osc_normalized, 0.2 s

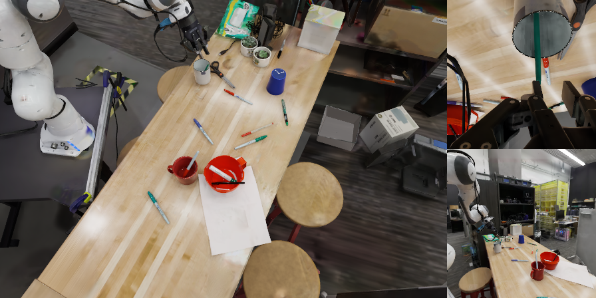R 542 236 166, 37 -41 -83, 77 64 3, 29. Camera 548 -640 1023, 4 45 -89, 100 -8 1

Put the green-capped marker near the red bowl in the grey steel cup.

[0.071, -0.216, 0.067, 0.025, 0.041, 0.158, 0.14]
